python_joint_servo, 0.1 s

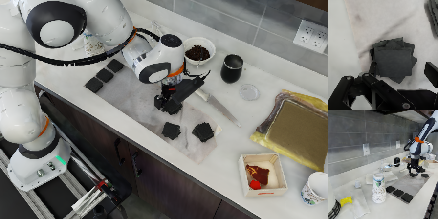R joints -21 17 2 -139 -4 155 -105, 465 -153 23, -1 -1 -100, -100 0 1, 75. Camera -50 -661 1043, 39 41 -82, 72 -69 0
arm.servo_j([-0.362, 0.296, 0.041, -2.420, -0.071, 2.708, -1.836])
arm.gripper.move(0.075)

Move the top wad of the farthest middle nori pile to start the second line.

arm.servo_j([-0.385, 0.311, 0.058, -2.401, -0.049, 2.713, -1.889])
